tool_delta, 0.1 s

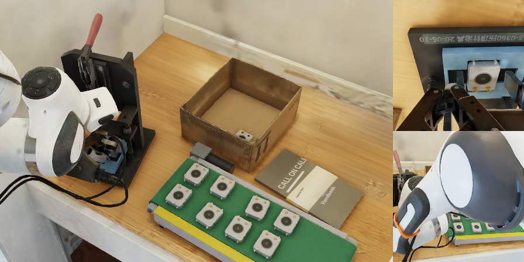R -222 849 709, 9 93 35, -95 -2 30, 55. Camera 899, 0 74 67, 100 0 0

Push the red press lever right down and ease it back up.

R504500473501502500501
